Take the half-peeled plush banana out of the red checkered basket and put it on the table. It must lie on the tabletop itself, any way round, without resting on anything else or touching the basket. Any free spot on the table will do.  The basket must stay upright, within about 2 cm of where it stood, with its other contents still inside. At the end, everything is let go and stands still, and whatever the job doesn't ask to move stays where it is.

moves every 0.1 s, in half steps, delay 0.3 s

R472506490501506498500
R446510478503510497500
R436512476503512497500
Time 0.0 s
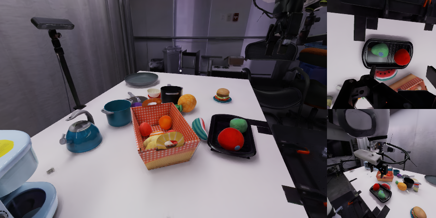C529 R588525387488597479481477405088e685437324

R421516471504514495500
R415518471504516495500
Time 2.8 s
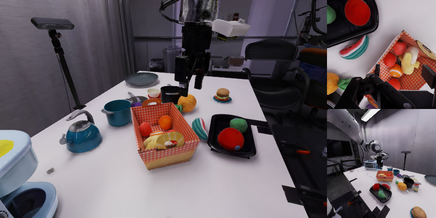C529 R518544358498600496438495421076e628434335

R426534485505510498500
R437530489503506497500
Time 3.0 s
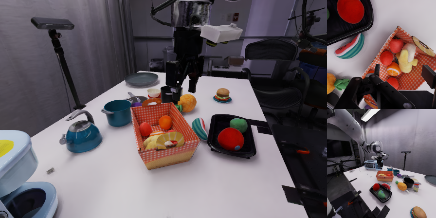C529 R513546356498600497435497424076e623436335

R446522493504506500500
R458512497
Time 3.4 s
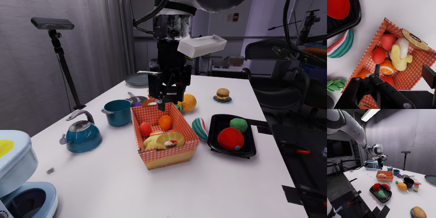C529 R504552353500600498432499426076e614440336

R471510496
R471512496
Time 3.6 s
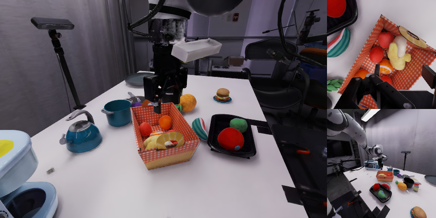C529 R502553353500600499432499427076e612441336

R471512496
R471512496
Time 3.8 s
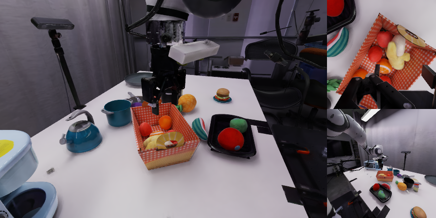C529 R501554352500600499432499427076e610442336

R475510498
R478506499
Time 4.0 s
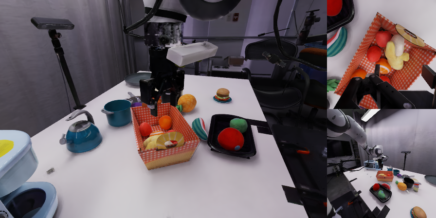C529 R500555352500600499432499427076e609443336

R482502501
R484498502
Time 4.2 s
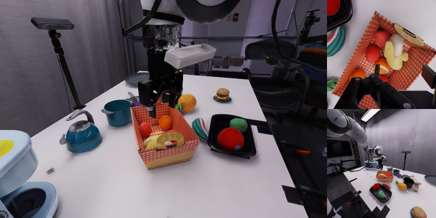C529 R499556352500600499432499427076e608443336

R484498502
R487498501
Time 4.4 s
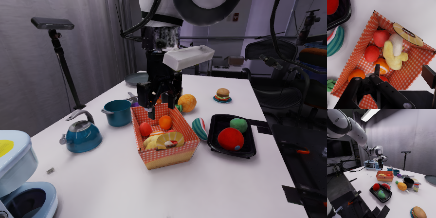C529 R499557351500600499432499427076e608444336

R491500500
R496502500
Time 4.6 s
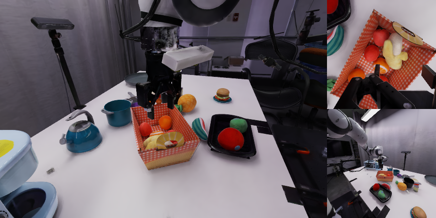C529 R498556352500600499431499427076e607444336

hold
hold
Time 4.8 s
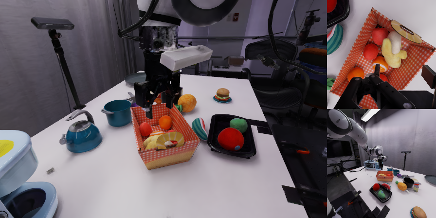C529 R497556351500600500431500428076e607444336

hold
hold
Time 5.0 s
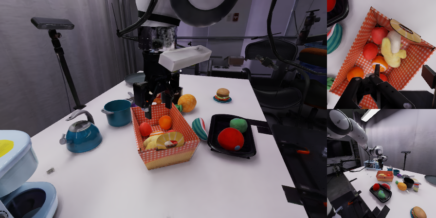C529 R496556351500600500431500428076e606445336

hold
R504522500498488499500
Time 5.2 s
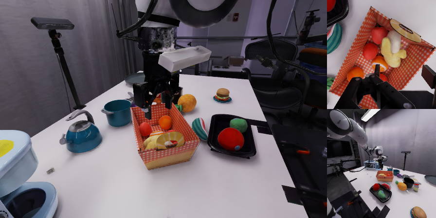C529 R496557351500600500431500428076e606445336

R507544499498476499500
R509570500498464499500
R513590501500456500500
R514594502500462500500
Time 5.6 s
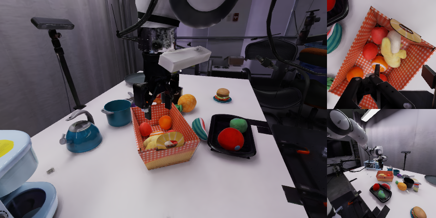C529 R496557351500600500432500427076e606445336

R514584502498472499500
R512564503498480499500
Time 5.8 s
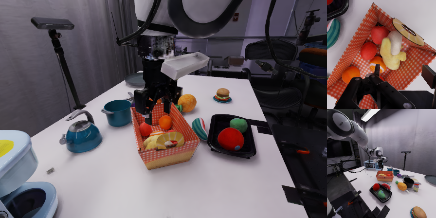C529 R496562351500600500439500421076e604446336

R511548505498486499500
R509538504500490500500
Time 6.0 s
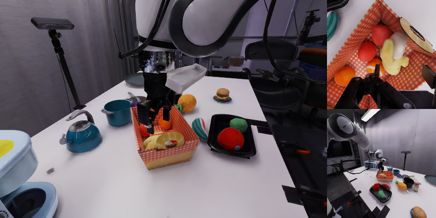C529 R496569351500600500446500416076e601448337

R509530504499494502500
R510526502
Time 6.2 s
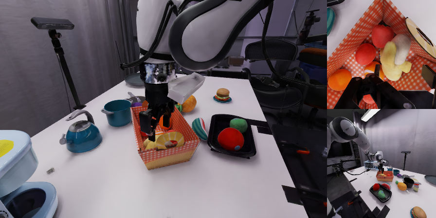C529 R497575351500600500449500414076e599450337

R512520503
R512518503
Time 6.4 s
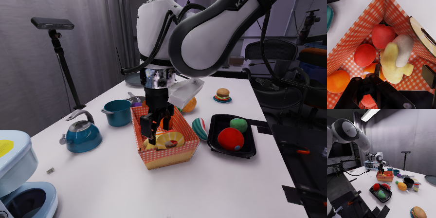C529 R496578351500600501450501413076e598451338

R512518503
R512520503
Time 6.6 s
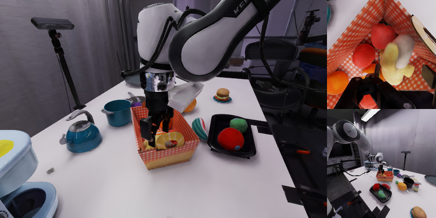C529 R496579351500600501450500413076e597452338

R514520504
R514516504
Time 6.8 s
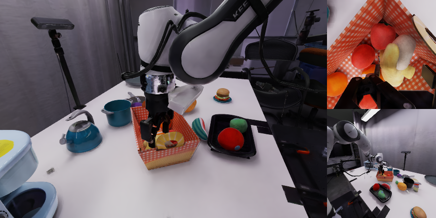C529 R496581351500600501450500413076e597453338

R514510504
R514504504
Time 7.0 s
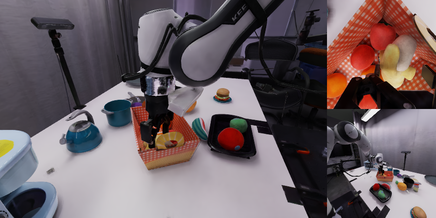C529 R496582351500600501450500413076e596453338

R514502504
R514500504
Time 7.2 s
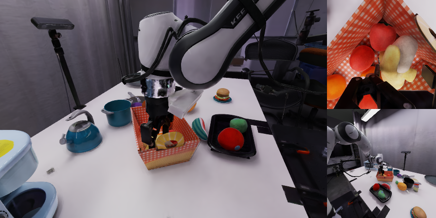C529 R496583351500600500450500413076e596454338

R512500503
R510498502
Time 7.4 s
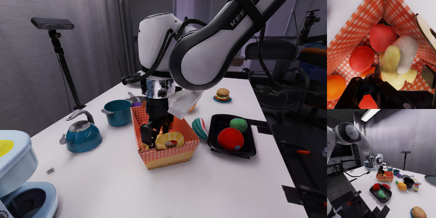C529 R496583351500600500450500413076e596454338

R507494499
R505492498
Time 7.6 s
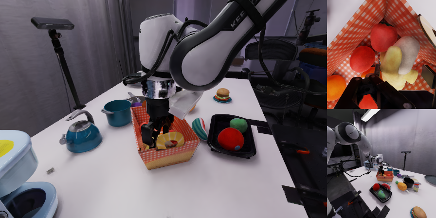C529 R497584351500600500451500413076e596454338

R503492497
R503494497
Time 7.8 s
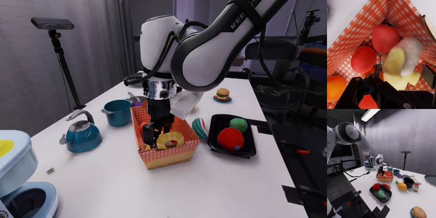C529 R497584352500600500451500413076e596454338

hold
hold
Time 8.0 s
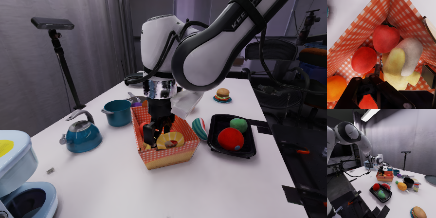C529 R498584352500600500452500412076e596453339

hold
hold
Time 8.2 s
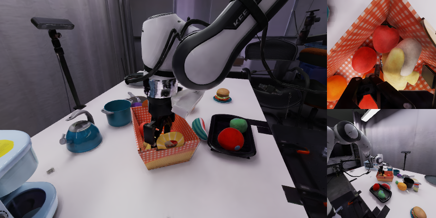C529 R498583351500600500452500412076e597453338

hold
hold
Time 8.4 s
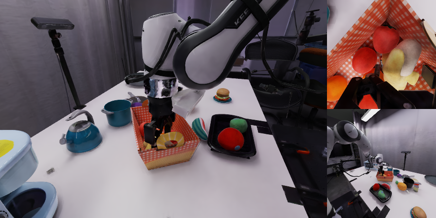C529 R498583351500600500452500412076e597453338

R498502499498500499460
R498502499498500499460
R498502499498500499460
R498502499498500499460
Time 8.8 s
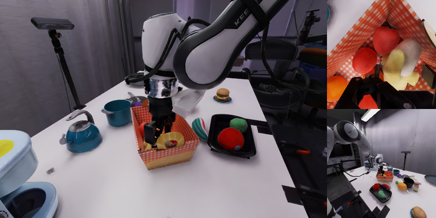C529 R498583351500600500452500412075e597453338

R498502499501500498460
R498504499501500498460
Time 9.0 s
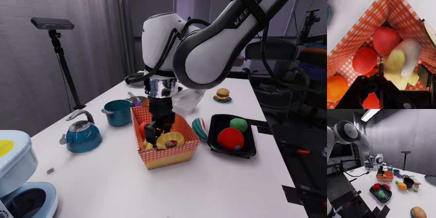C529 R498583351500600500452500412060e597453338

R498504499501500498460
R498504499501500498460
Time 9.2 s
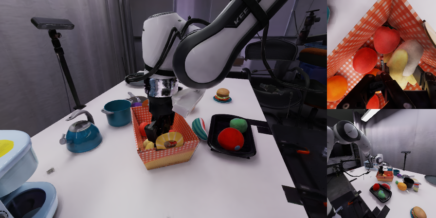C529 R498583351499600500452499412047e597453339

R498504499
R498504499
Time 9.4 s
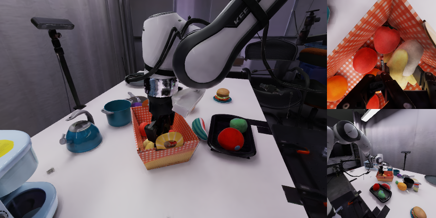C529 R498583352499600500452499412047e597453339

R498504499
hold
R498480499
R497456501
R494416513
R491380525
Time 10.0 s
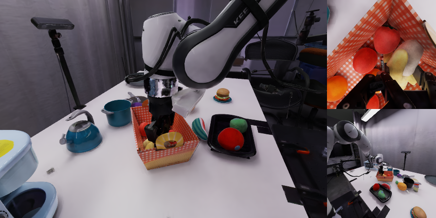C529 R498583351500600500452500412046e597453339

R494354524
R501342522
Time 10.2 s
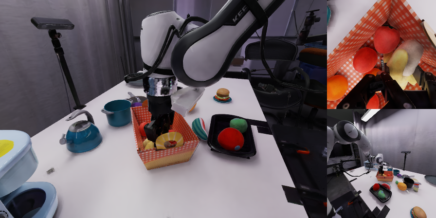C529 R498582352501600500452500412046e597452338

R508356517
R512374512
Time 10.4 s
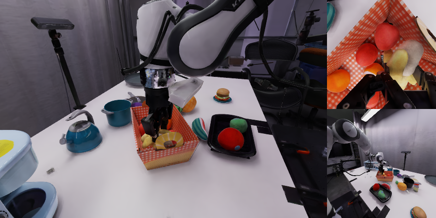C529 R496575352501600500452500412046e599451338

R512400508
R510418507
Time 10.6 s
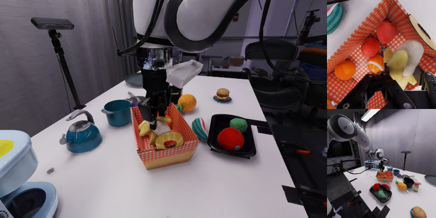C529 R495564353501600500452501413046e602448338

R508446506
R508466506
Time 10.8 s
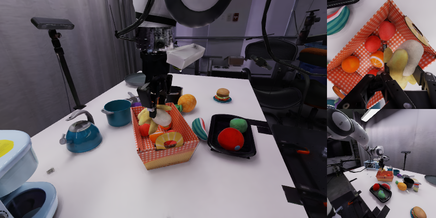C529 R496555354501600500452501413046e606445337

R508480506
R506486505
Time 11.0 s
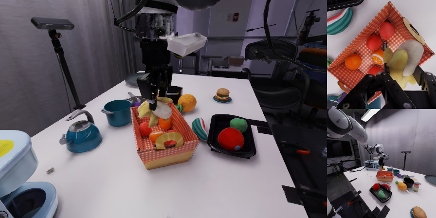C529 R496550354501600501452501413046e608444337

R506486507
R506486507
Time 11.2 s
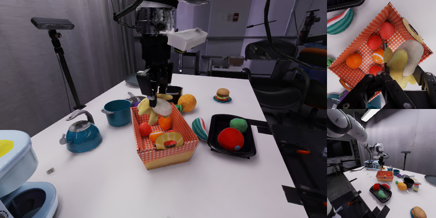C529 R496548354501600501452501413046e608444337

R506486507
R506486505
R506492501
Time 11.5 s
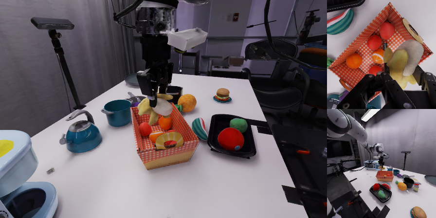C529 R496548354501600500452501412046e608444337

R505496498
R503502497
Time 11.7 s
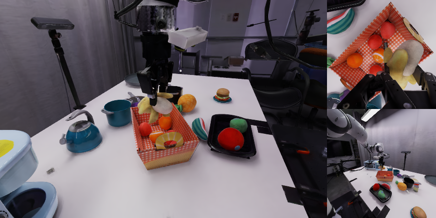C529 R496547355500600500452500412046e609443337

R503506497
R503506497
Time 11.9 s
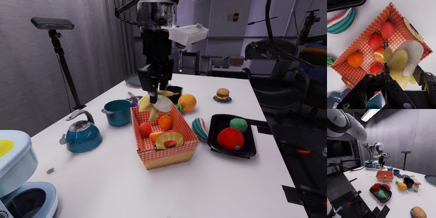C529 R496546355500600500452500412046e609443337

R503504499
hold
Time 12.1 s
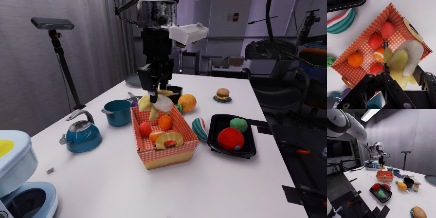C529 R496546355500600500452500412046e609443337

hold
hold
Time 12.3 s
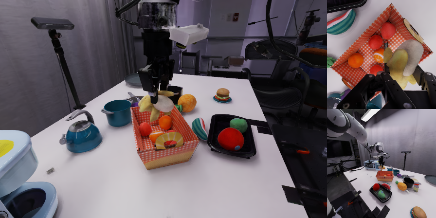C529 R497546355501600500452500412046e609443337

hold
R517500477
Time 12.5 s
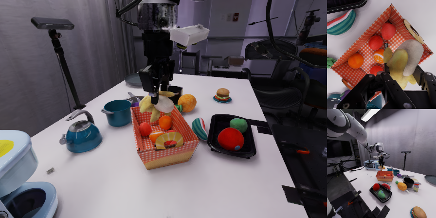C529 R497546355501600500452500412046e609443337

R538500454
R538500454
R549498445
R555498439
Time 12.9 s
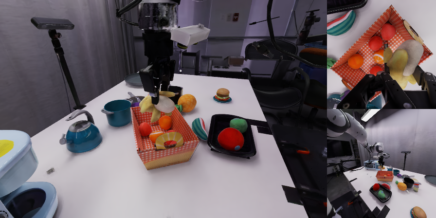C529 R498546354501600500452500412046e610442336

R562500434500504504490
R548500447500506504490
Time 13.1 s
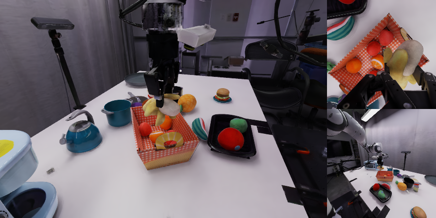C529 R501547350502600500453500412046e613441335

R550500446500506504490
R551504444500506504490
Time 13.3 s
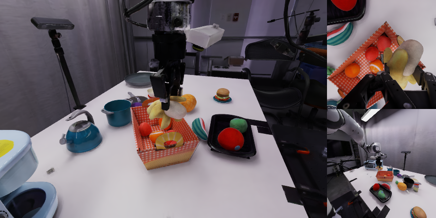C529 R505547345502600499454500411046e616439334

R557506436501504503490
R545506448503504503490
